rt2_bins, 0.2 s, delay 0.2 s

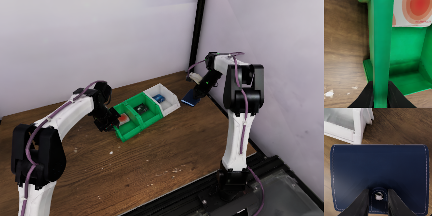R 426 -421 108, 28 23 -93, 56 -83 -3, 19. L 416 1 71, 9 -27 -96, 27 -92 28, 11. Camera -117 0 707, 64 -27 -72, -39 -92 0

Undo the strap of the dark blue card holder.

0 128 127 127 128 129 127 234 113 121 129 128 127 141 255
